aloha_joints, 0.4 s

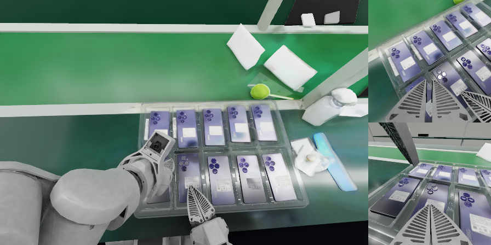R joints -116 -34 -4 -141 34 -42 -15, 477 -152 27, 82 25 -52, 29 -96 1, 0. L joints -23 18 118 -92 -143 34 37, 562 -75 108, 34 -22 -91, -56 -83 -1, 12. Camera 460 -100 611, 41 -6 -91, -6 -100 5
[-0.397, 0.310, 2.060, -1.600, -2.496, 0.592, 0.649, 0.10, -2.031, -0.596, -0.071, -2.456, 0.597, -0.725, -0.266, 0.00]

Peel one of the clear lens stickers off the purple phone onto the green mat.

[-0.395, 0.327, 2.070, -1.594, -2.478, 0.600, 0.621, 0.07, -2.031, -0.597, -0.069, -2.455, 0.599, -0.729, -0.266, 0.00]
